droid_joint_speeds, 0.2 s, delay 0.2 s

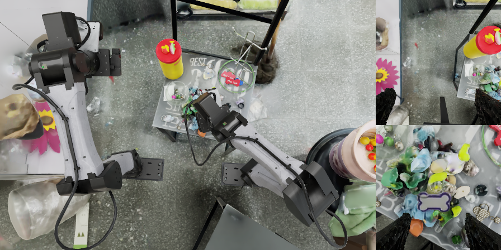R joints 45 67 37 -38 10 24, 197 -53 79, 38 14 -91, 33 -94 -1, 66. L joints 13 77 99 -84 5 10, 273 261 318, 46 2 -89, 3 -100 -1, 94. Camera -30 -17 982, 20 4 -98, 6 -100 -3

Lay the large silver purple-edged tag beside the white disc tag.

[0.00, 0.00, 0.00, -0.01, 0.00, 0.00, 0.30, 0.00, 0.00, 0.00, 0.00, 0.00, 0.00, 0.00]
